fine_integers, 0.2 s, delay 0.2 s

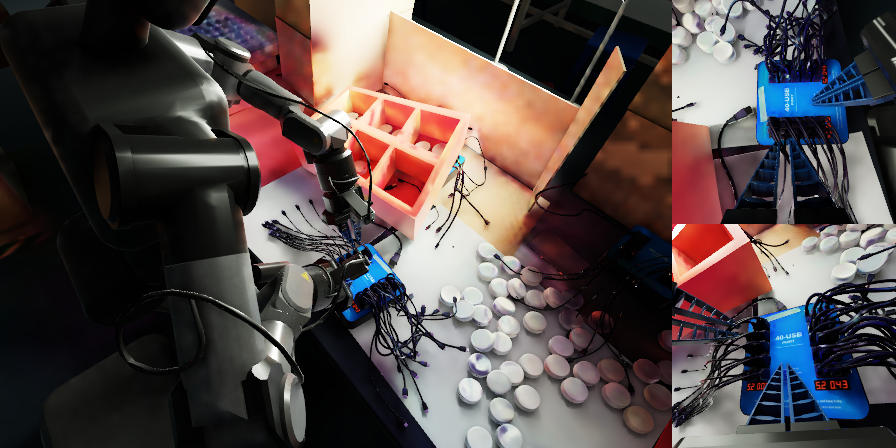R 246 -204 60, 69 13 -71, -12 -95 -29, 4. L 317 -140 94, -5 -51 -86, -99 11 0, 11. Camera -67 -559 890, 38 48 -79, 79 -61 0
24636,-20372,5957,-26867,3200,-10680,444,31680,-14006,9396,17964,-20113,5027,1130

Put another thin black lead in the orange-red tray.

24101,-20564,5387,-27025,3277,-10477,488,31542,-13942,8172,17998,-20105,5000,1099
